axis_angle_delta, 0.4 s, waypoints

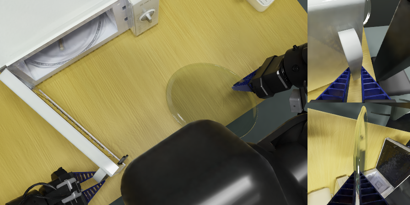R 179 -278 194, 21 53 -82, -29 84 47, 8. L 185 128 136, -8 -85 -51, -99 11 -1, 23. Camera 131 0 1116, 14 -9 -99, -56 -83 0

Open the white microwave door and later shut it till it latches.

right position: 0.6 1.3 -0.9; rotation: 0.55 0.03 -0.84 18.0; gripper: 0.0
left position: -0.3 2.4 0.1; rotation: -0.05 0.03 -1.00 4.4; gripper: 0.0
